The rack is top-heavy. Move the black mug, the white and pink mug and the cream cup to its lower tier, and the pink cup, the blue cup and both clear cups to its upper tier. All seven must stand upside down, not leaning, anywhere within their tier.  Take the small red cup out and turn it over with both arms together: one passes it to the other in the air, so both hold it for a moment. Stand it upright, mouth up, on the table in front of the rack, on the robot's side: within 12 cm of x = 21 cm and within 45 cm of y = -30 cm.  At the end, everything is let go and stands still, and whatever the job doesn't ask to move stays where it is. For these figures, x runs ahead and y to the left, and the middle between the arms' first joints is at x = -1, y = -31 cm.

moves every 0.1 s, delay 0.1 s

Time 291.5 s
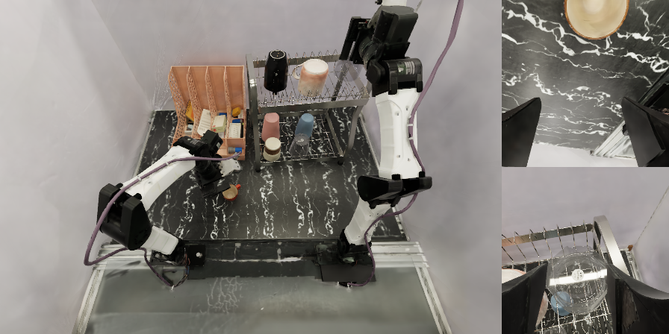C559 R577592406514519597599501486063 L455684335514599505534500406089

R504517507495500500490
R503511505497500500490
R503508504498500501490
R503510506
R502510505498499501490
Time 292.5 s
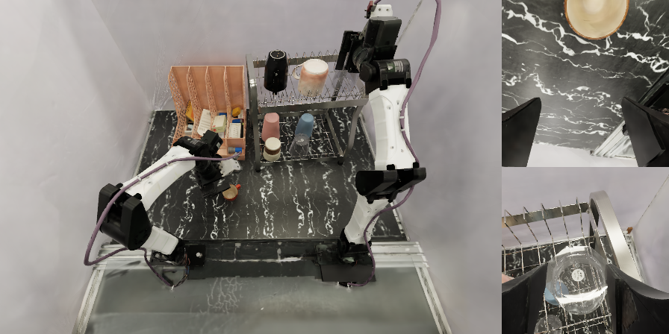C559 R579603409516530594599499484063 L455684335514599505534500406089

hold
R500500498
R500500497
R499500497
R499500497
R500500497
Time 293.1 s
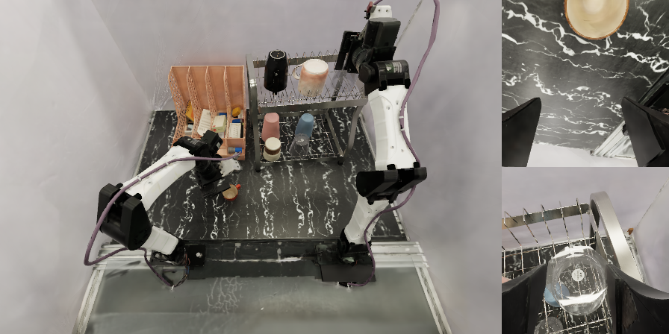C559 R579603410516529594599499484063 L455684335514599505534500406089

R500500497
R500501497
R500501498
R500501498
hold
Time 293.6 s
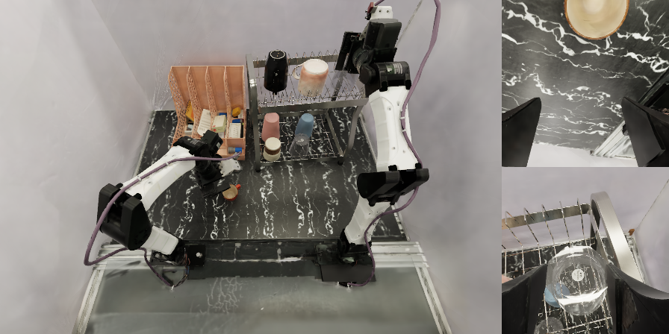C559 R579603410515528595599500484063 L455684335514599505534500406089

hold
R500501499499500499516
R500501499499500499516
R500501499499500499516
hold
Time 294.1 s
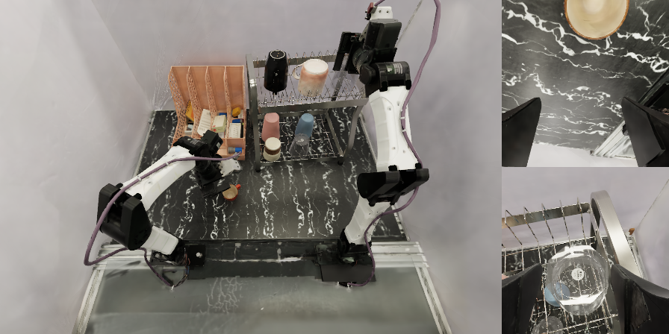C559 R579604409515529594599500484078 L455684335514599505534500406089

hold
R500498500
R500497500
R499497495
R498497490
R497495483
R498493479
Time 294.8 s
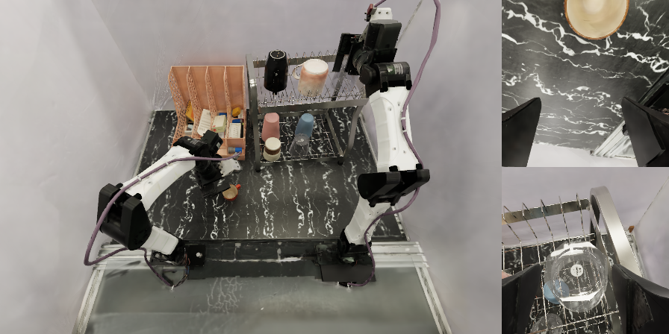C559 R579604407515531594599499484078 L455684335514599505534500406089

R491489473502498500500
R484489469503495500500
R474492467504489500500
R466491468507484500500
R469491478508484500500
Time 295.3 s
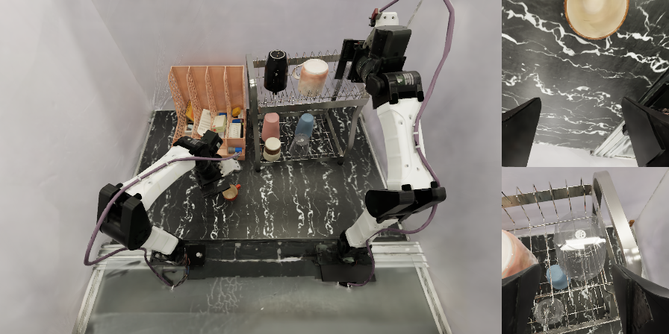C559 R575601394509529595600500490078 L455684335514599505534500406089

R463491487510483500500
R460494496510482500500
R461501502508484500500
R464502506506486500500
R470500508506488501500
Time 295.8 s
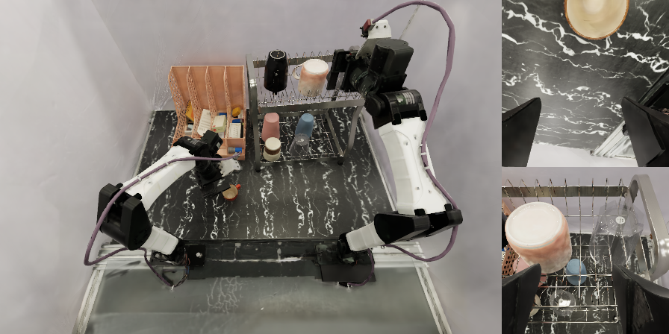C559 R563600388492522597600500509078 L455684335514599505534500406089

R473500509506490501500
R476503508505491501500
R481502506504493501500
R484501505504494500500
R486501505503495500500
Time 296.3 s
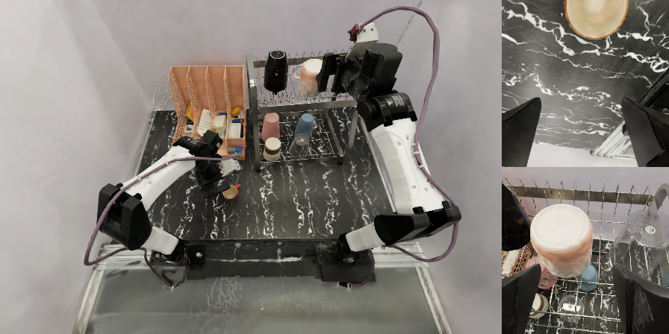C559 R557601390483519597599500517078 L455684335514599505534500406089

R485503505502495500500
R485505506502495500500
R485508507501495500500
R487508507501496500500
R490507506
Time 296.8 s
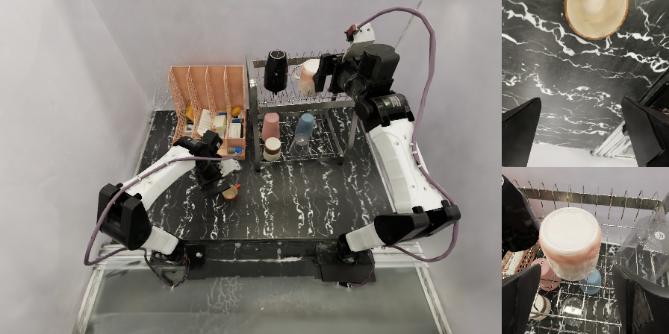C559 R555601390480518596598500520078 L455684335514599505534500406089

R491506506
R492506506
R493506505
R493506505
R493505505
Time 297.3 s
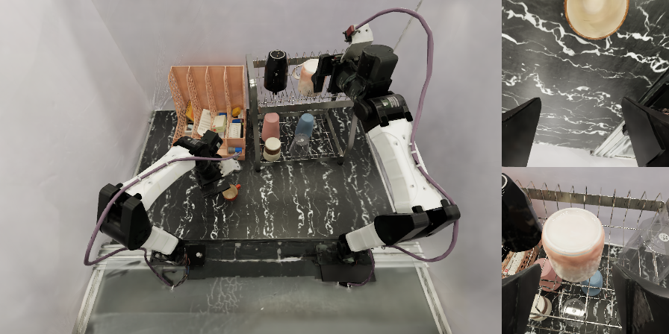C559 R554602391479517596598500522078 L455684335514599505534500406089

R495503504
R497501503
R499503503
R500504503
R500505502
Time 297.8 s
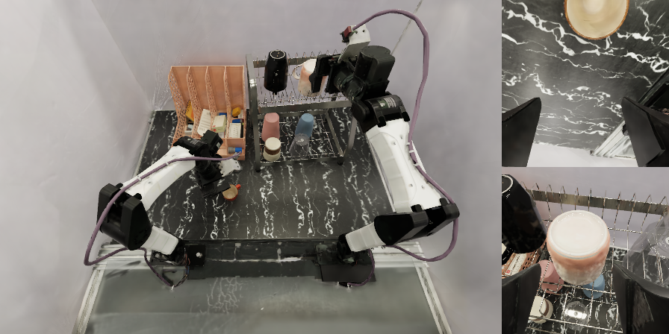C559 R552601392477516596597500523078 L455684335514599505534500406089

R501504501
hold
hold
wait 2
R500501509500501500510
R498503519501502500510
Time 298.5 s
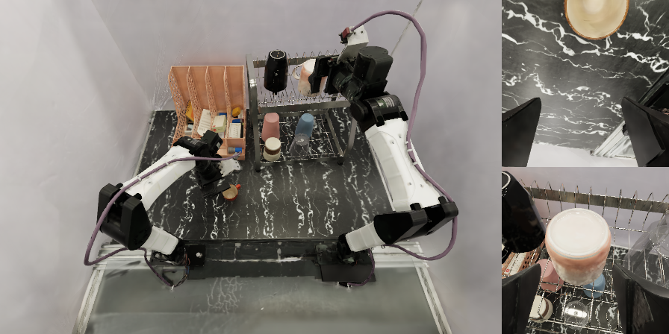C559 R552603392477517596597500523081 L455684335514599505534500406089

R497505527501503500508
R497501528501503500500
R498492522503503501500
R499483515506503501500
R501480509506502501500
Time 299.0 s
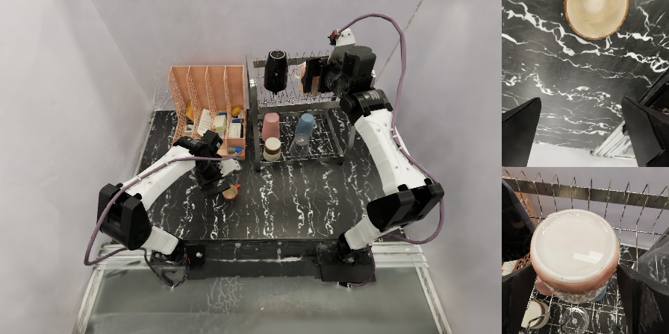C559 R550610401478522595597500523088 L455684335514599505534500406089

R500482509506502501500
R500483509505502501500
R499486510504501501500
R499487509504501501500
R498487509504501501500
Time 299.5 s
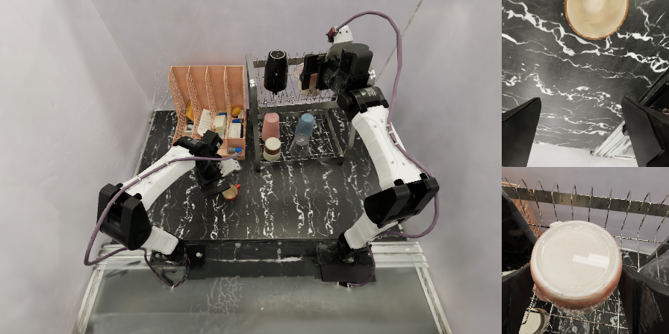C559 R549610405478520595597500523088 L455684335514599505534500406089

R499487505504501501500
R499485503504501501500
R500483501504501501500
R500483500504501501500
R500483500504501501500
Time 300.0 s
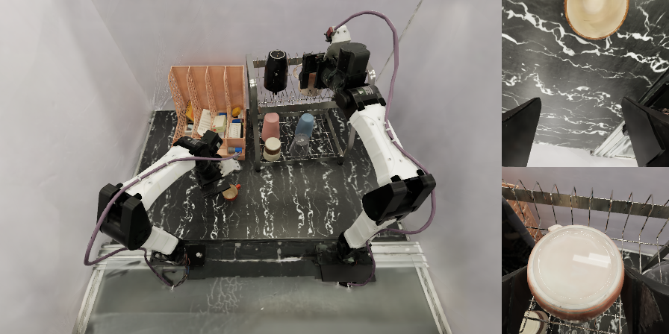C559 R549610406478520595597500523088 L455684335514599505534500406089

R500486500504501501500
R500487500503501501500
R501492500
R501495500
hold
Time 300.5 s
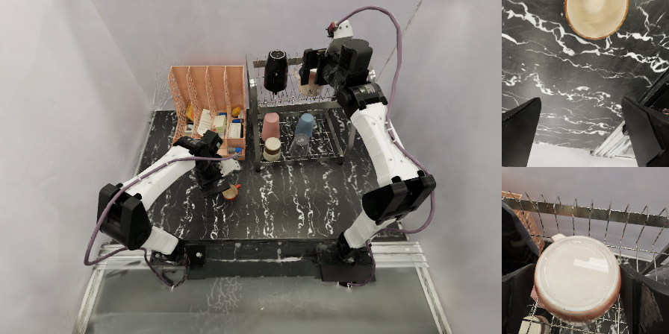C559 R549606406478517596597500522088 L455684335514599505534500406089

R501502500
R501502500
R500502500
R500502500
R500502500
R500502500
hold
hold
hold
hold
R500502500
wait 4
R500502500500500500460
R500502500500500500460
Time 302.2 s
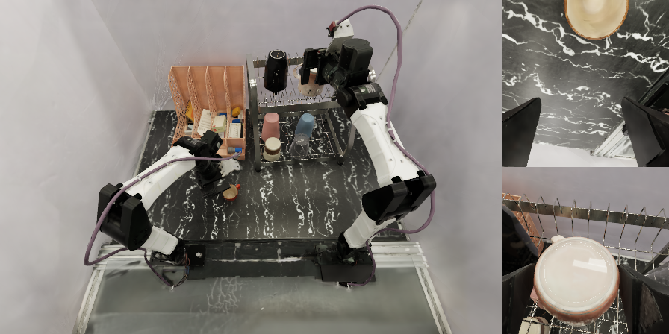C559 R549606406478517596598500522086 L455684335514599505534500406089

R500502500500500500460
R500502500500500500460
R500502500500500500460
R500492499502500500490
R501482497504500501490
R502464495507500502490
R502447493510500502490
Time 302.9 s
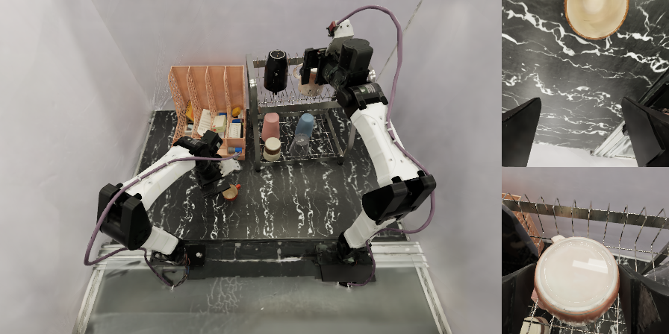C559 R549606406478517596598500522086 L455684335514599505534500406089

R504428491513501503490
R505411489518503504490
R505421488517502504490
R507426483516504503490
R507434478514505502490
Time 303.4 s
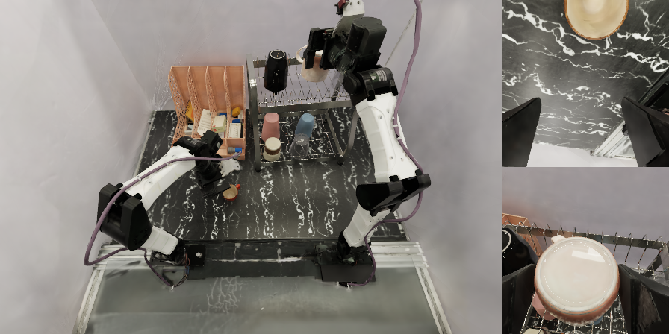C559 R550588405480508598598500520086 L455684335514599505534500406089

R507444468512507502490
R507449457512507502490
R509458454510506502490
R512458445511506502490
R516454440513507502490
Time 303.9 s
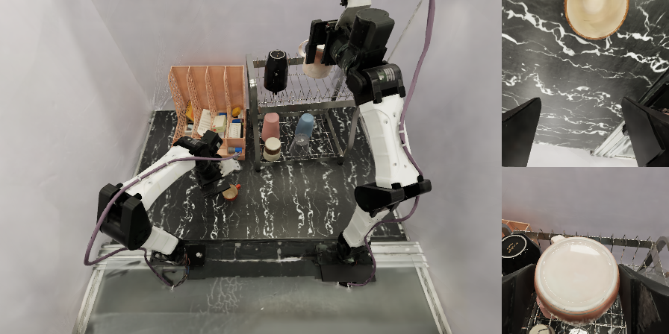C559 R549583397485508599599499515086 L455684335514599505534500406089

R515457448513506502490
R514461448513506503490
R515470450511507502490
R513480457508506502490
R512481455508506502490
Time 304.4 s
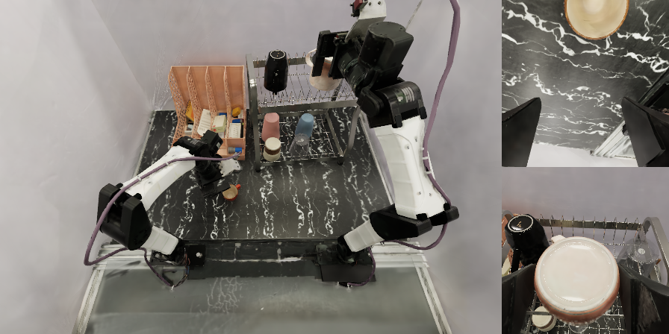C559 R551582380490509599599497510086 L455684335514599505534500406089

R514483454508507503490
R514489453507507503490
R514494453508507504490
R515497456508508505490
R514496465508508505490
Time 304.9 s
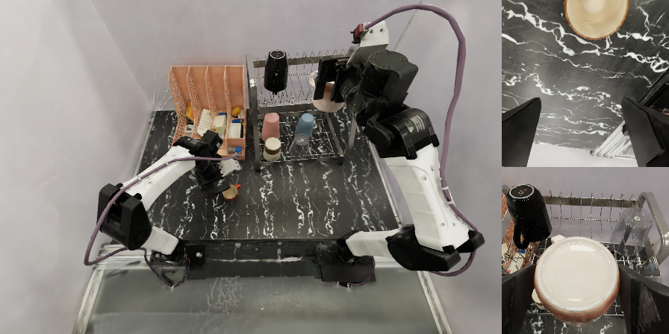C559 R552589364494512599600494506086 L455684335514599505534500406089

R512498472510508506490
R511502477511508507490
R510508479510507508490
R511510483511506508490
R511508488512506510490
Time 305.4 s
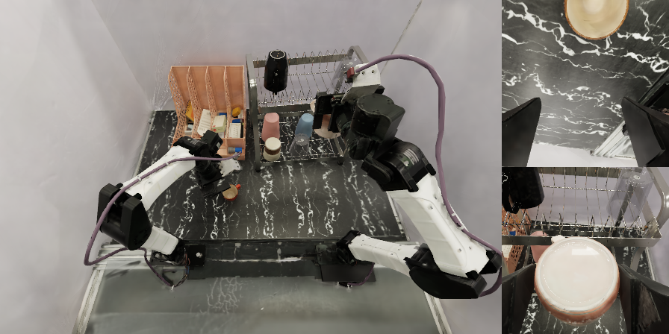C559 R553603355499514599600491502086 L455684335514599505534500406089

R510509492513506510490
R510511498513505510490
R510510504514504510490
R512508508514504510490
R515505514515504510490
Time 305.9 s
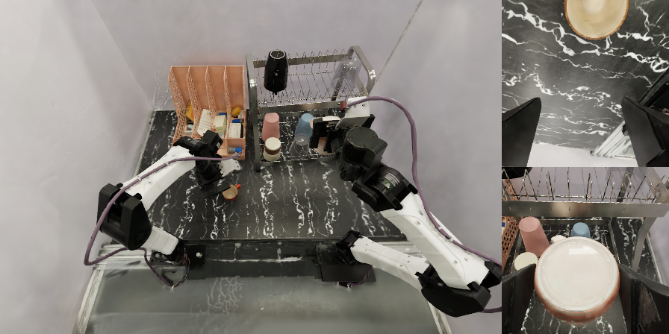C559 R556621353503512599600492498086 L455684335514599505534500406089

R515502519517503510490
R513499521518501510490
R512497524519501509490
R512492526521500508490
R512487528522501507490
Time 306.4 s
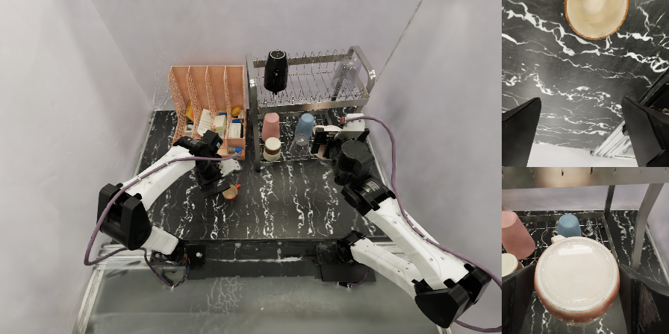C559 R563636361509508599600497491086 L455684335514599505534500406089

R513488530522501506490
R513488531522501505490
R514487531522501504490
R514487530521501504490
R513487530521501503490
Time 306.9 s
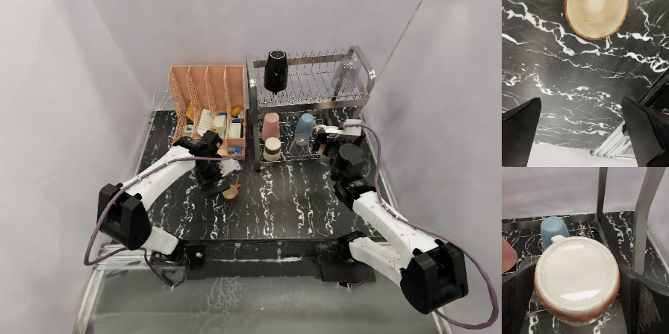C559 R570650372515504599599499485086 L455684335514599505534500406089

R513487529520501503490
R509478522519500502490
R509480520517500502490
R509482520515501501490
R511492524513501501490
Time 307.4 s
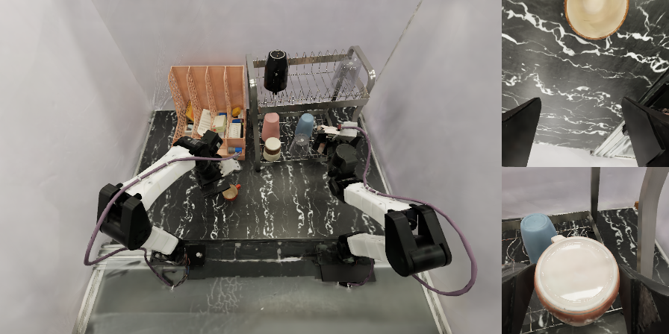C559 R574659380518500598598500482086 L455684335514599505534500406089

R510494520510501501490
R508497519506501501490
R507494519505501501490
R506494521504501502490
R505488519505501502490
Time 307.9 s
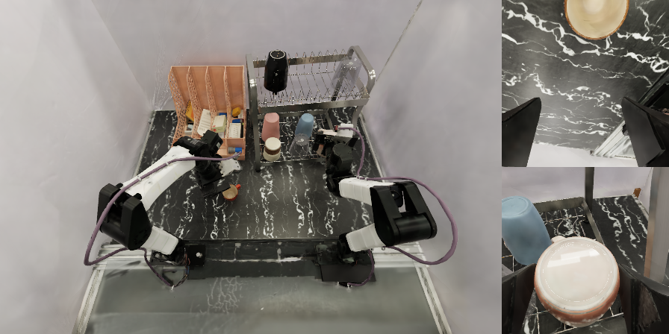C559 R577671386520507598598498480086 L455684335514599505534500406089

R505493517500501502490
R504497514497501503490
R504497513497501503490
R504501512497501503490
R504502511498500502490
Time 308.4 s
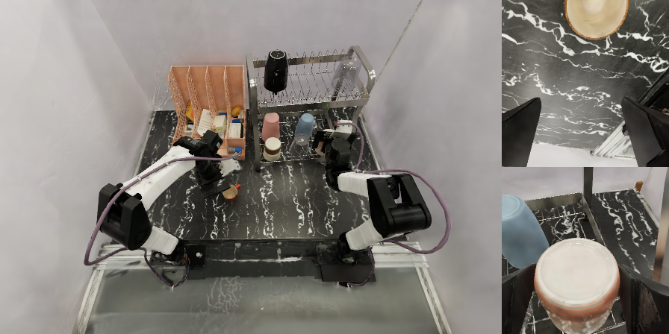C559 R578675389521514597598498479086 L455684335514599505534500406089

R504498511500501502490
R505494510
R504497509501501501490
R504500508
R504502507500500501490
